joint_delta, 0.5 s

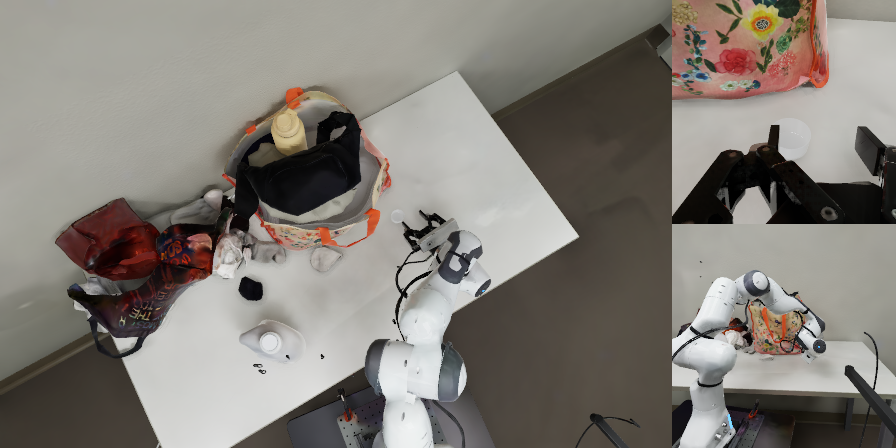R joints -7 39 -34 -112 118 122 43, 637 -341 78, 87 16 -47, 19 -98 2, 66. Camera 347 59 1599, 24 -10 -97, -39 -92 0

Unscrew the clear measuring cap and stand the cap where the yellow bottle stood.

R507377483395454511493499
